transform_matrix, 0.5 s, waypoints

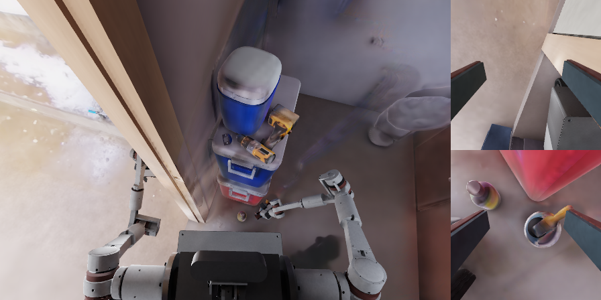R 395 -198 198, 31 19 -93, 66 -75 6, 78. L 460 413 530, -3 2 -100, 1 -100 -2, 78. Camera 41 -2 1716, 46 3 -89, 2 -100 -2
right matrix: 0.686 0.656 0.313 0.395 0.630 -0.752 0.194 -0.198 0.363 0.064 -0.930 0.198; gripper: 0.078
left matrix: 0.999 0.015 -0.033 0.460 0.015 -1.000 0.017 0.413 -0.033 -0.017 -0.999 0.530; gripper: 0.078

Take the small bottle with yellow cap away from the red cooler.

right matrix: 0.671 0.692 0.266 0.347 0.643 -0.722 0.256 -0.137 0.369 0.000 -0.929 0.173
left matrix: 0.999 0.014 -0.033 0.460 0.015 -1.000 0.017 0.413 -0.033 -0.017 -0.999 0.530
